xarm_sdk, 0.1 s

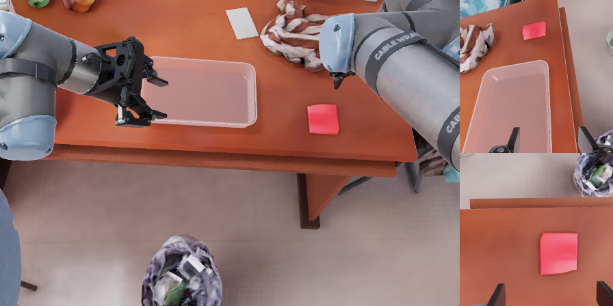R 515 -370 140, 0 0 -100, 4 100 0, 88. L 472 20 142, 17 -68 -71, -96 3 -26, 61. Camera -8 3 869, 45 -13 -88, -5 -99 12
right.set_servo_cartesian([515.0, -370.4, 140.2, -180.0, 0.3, 177.5])
right.set_gripper_position(850)
left.set_servo_cartesian([472.2, 19.5, 142.3, -159.7, -40.6, -105.4])
left.set_gripper_position(592)

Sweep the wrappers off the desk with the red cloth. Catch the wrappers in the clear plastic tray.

right.set_servo_cartesian([514.9, -370.4, 140.4, -180.0, 0.2, 177.5])
left.set_servo_cartesian([466.9, 24.5, 160.8, -159.6, -40.7, -105.5])
left.set_gripper_position(597)
